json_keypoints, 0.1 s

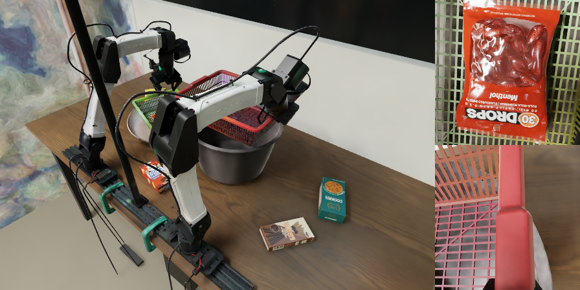R 392 -272 304, 70 21 -68, 2 -96 -28, 13. L 396 263 187, 5 23 -97, 97 -23 0, 69. Camera -283 -571 759, 60 48 -64, 63 -77 1
{"right": {"points": [307.6, -297.7, 385.9, 391.6, -256.4, 308.9, 392.1, -288.2, 299.6]}, "left": {"points": [389.9, 236.1, 304.0, 439.5, 252.9, 187.2, 352.6, 273.6, 187.4]}}

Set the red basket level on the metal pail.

{"right": {"points": [307.2, -297.6, 381.2, 390.3, -259.8, 302.6, 390.9, -278.9, 296.7]}, "left": {"points": [389.9, 236.1, 304.2, 440.0, 252.8, 187.4, 352.2, 273.7, 187.6]}}
